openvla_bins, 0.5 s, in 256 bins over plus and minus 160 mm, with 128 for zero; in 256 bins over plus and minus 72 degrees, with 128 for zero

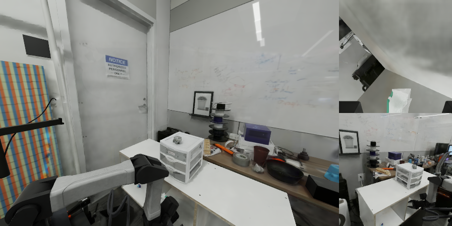R -19 526 685, 23 41 88, -78 62 -8, 26. Camera 444, 2 -98 -19

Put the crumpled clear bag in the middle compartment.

159 141 129 99 134 73 0
